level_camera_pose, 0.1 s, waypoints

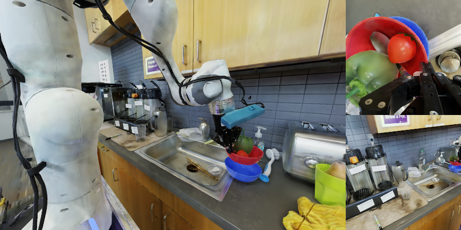R 224 238 446, 26 97 6, -93 26 -27, 3. Camera 367, 0 19 98, 100 2 0
R556560361526597506407526473003

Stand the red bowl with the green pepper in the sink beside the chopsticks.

R532558366523597511413526458000
